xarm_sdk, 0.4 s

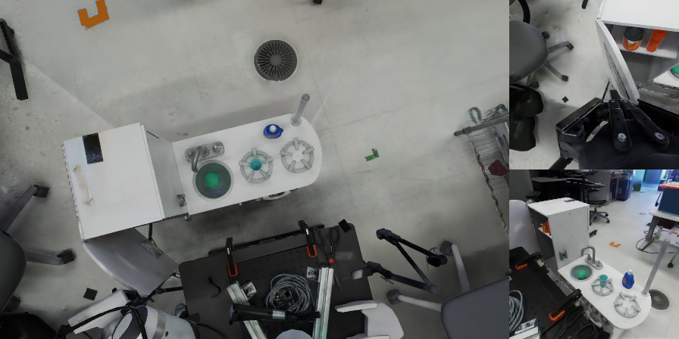R 304 466 427, 42 32 -85, 34 -92 -18, 0. Camera 497 21 1503, 7 -1 -100, -19 -98 -1
arm.set_servo_cartesian([304.1, 465.5, 427.1, -168.2, -29.6, 14.2])
arm.set_gripper_position(0)

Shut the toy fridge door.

arm.set_servo_cartesian([309.5, 473.4, 416.4, -168.1, -29.9, 14.4])
